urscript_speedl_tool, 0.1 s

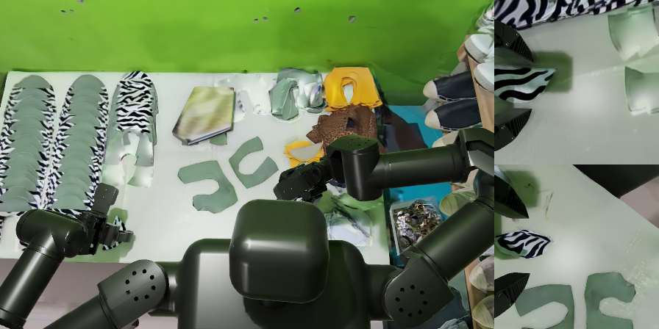R 116 1117 282, -31 95 -8, -47 -8 88, 72. L -380 1200 197, 5 98 17, 96 0 -29, 62. Camera 1207, 0 95 32, 100 0 0

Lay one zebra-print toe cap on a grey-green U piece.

speedl(in_tool([0.000, 0.000, 0.000, 0.00, 0.00, 0.00]), a=5) # right
rq_move(57) # right
speedl(in_tool([-0.008, 0.005, -0.001, 0.01, -0.02, -0.03]), a=5) # left
rq_move(155) # left
